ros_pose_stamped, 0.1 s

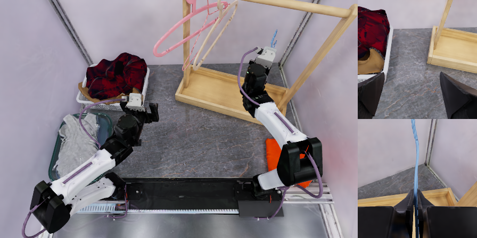R 452 -317 306, 86 -50 -5, -50 -86 5, 4. L 310 167 249, 98 -16 -8, -15 -99 7, 81. Camera -162 1 967, 49 4 -87, 1 -100 -4
right_pose: {position: {x: 0.4524, y: -0.3174, z: 0.3065}, orientation: {x: 0.703, y: -0.170, z: 0.662, w: 0.197}}
right_gripper: {position: 0.0035}
left_pose: {position: {x: 0.3098, y: 0.1668, z: 0.2488}, orientation: {x: 0.735, y: -0.033, z: 0.672, w: 0.077}}
left_gripper: {position: 0.0808}

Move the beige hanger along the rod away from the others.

right_pose: {position: {x: 0.4260, y: -0.3097, z: 0.2982}, orientation: {x: 0.686, y: -0.164, z: 0.688, w: 0.173}}
right_gripper: {position: 0.0000}
left_pose: {position: {x: 0.3130, y: 0.1422, z: 0.2945}, orientation: {x: 0.689, y: -0.067, z: 0.713, w: 0.113}}
left_gripper: {position: 0.0715}
